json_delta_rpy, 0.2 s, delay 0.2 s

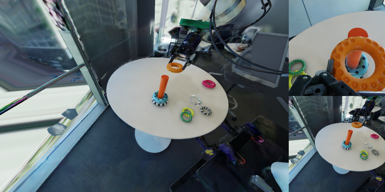R 591 139 226, -21 68 -70, 96 27 -2, 78. Camera 276 507 469, 60 -35 -72, -48 -88 2

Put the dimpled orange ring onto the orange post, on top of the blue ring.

{"arm": {"position": {"x": -1.3, "y": 11.3, "z": 0.7}, "grip": 0.44}}
